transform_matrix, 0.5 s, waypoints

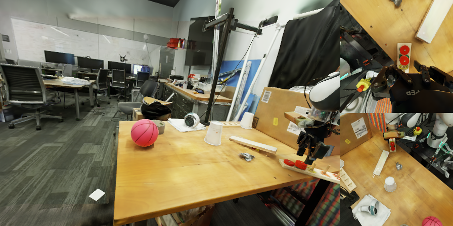R 395 -175 56, 0 1 -100, 80 -60 0, 58. Camera 91 535 330, 91 -30 -29, -28 -95 13
matrix: 0.599 0.800 0.005 0.395 0.800 -0.599 0.009 -0.175 0.010 -0.001 -1.000 0.056; gripper: 0.058

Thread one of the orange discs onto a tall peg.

matrix: 0.598 0.801 0.007 0.395 0.801 -0.598 0.005 -0.176 0.008 0.002 -1.000 0.038
